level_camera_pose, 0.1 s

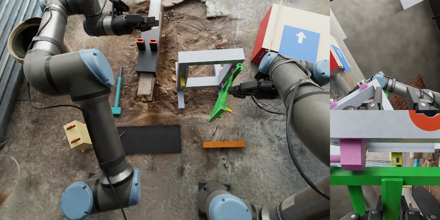R 232 657 267, -100 0 1, 0 100 0, 23. L -65 550 520, 95 -26 -15, -30 -87 -40, 36. Camera 831, -4 96 27, 100 4 0
R558664317400500501500600500023 L484638380595474485470413460036

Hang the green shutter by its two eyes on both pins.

R558667317400500501500600500000
